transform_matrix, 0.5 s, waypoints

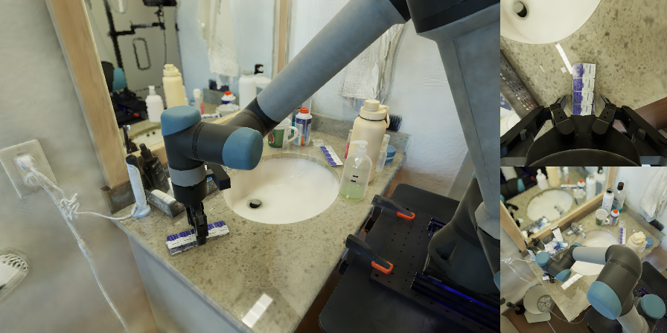R 527 279 27, 0 0 -100, -89 45 0, 71. Camera 121 582 499, 53 -67 -51, -79 -62 0
matrix: -0.447 -0.895 0.000 0.527 -0.895 0.447 -0.004 0.279 0.003 -0.002 -1.000 0.027; gripper: 0.071

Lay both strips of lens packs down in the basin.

matrix: -0.437 -0.899 0.000 0.524 -0.899 0.437 -0.004 0.278 0.003 -0.002 -1.000 0.020; gripper: 0.030
